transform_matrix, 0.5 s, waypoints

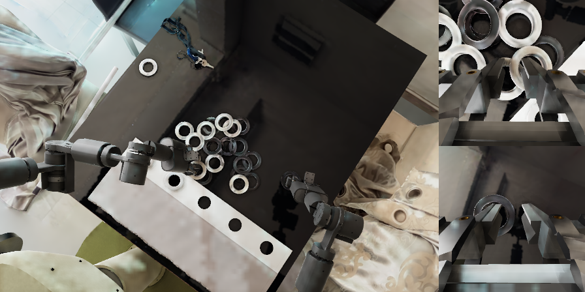R 611 -305 27, 31 13 -94, 37 -93 0, 28. L 462 23 28, 23 -26 -94, -75 -66 0, 23. Camera 365 -145 1202, 16 11 -98, 58 -82 0
right matrix: 0.877 0.368 0.309 0.611 0.345 -0.930 0.127 -0.305 0.334 -0.005 -0.943 0.027; gripper: 0.028
left matrix: 0.621 -0.750 0.228 0.462 -0.702 -0.662 -0.263 0.023 0.348 0.003 -0.937 0.028; gripper: 0.023

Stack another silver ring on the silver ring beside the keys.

right matrix: 0.876 0.369 0.310 0.611 0.350 -0.929 0.119 -0.305 0.332 0.004 -0.943 0.028; gripper: 0.030
left matrix: 0.633 -0.739 0.232 0.462 -0.692 -0.674 -0.257 0.023 0.347 0.002 -0.938 0.029; gripper: 0.012
